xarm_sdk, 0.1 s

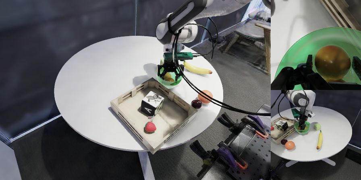R 593 -47 37, -32 22 -92, 58 81 -1, 72. Camera 225 498 612, 54 -44 -71, -62 -78 1
arm.set_servo_cartesian([592.7, -47.2, 37.0, -179.6, -22.8, 144.2])
arm.set_gripper_position(695)

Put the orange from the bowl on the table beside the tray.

arm.set_servo_cartesian([594.0, -49.4, 34.2, -179.9, -21.1, 146.7])
arm.set_gripper_position(651)
